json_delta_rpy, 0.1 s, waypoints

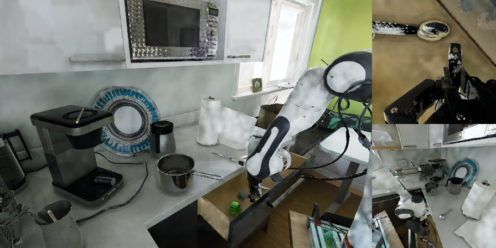R 328 -235 -116, -2 0 -100, -29 96 0, 19. Camera 327 536 547, 40 -85 -36, -91 -42 0

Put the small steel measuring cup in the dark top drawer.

{"arm": {"position": {"x": 10.2, "y": -8.9, "z": -24.4}, "rotation": {"roll": 0.0, "pitch": -0.9, "yaw": -0.3}, "grip": 0.00}}
